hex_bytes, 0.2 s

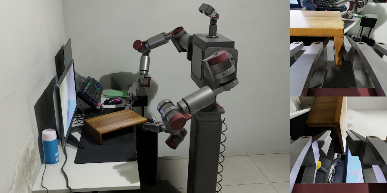R -123 779 1926, -20 19 -96, -5 -98 -18, 30. L -7 815 1756, -55 26 80, 82 0 57, 13. Camera 856, 0 34 94, 100 0 0

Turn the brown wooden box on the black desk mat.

8117FE894800800800A19800800800800800800FFF
